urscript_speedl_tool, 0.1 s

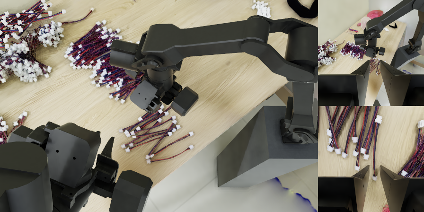R 7 774 307, 3 100 -2, -76 3 65, 19. L -82 454 107, 29 62 73, 93 0 -37, 18. Camera 796, 0 94 34, 100 0 0

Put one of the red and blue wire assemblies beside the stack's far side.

speedl(in_tool([-0.001, -0.002, 0.017, 0.00, 0.00, 0.00]), a=5) # right
rq_move(200) # right
speedl(in_tool([0.000, 0.000, 0.000, 0.00, 0.00, 0.00]), a=5) # left
rq_move(198) # left
